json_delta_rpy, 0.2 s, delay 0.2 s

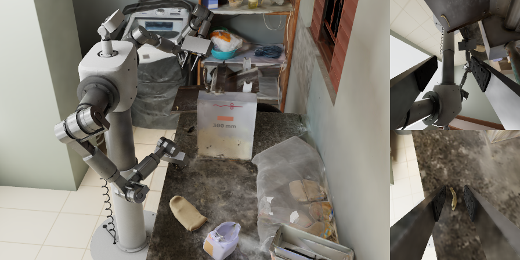R 268 117 18, 14 52 -85, 96 -26 0, 29. L 300 411 464, -31 -63 -71, 88 -47 3, 55. Camera 537 -1562 1411, -8 82 -56, 99 10 0

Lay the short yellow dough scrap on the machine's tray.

{"right": {"position": {"x": -1.3, "y": 0.0, "z": -1.4}, "grip": 0.32}, "left": {"grip": 0.59}}
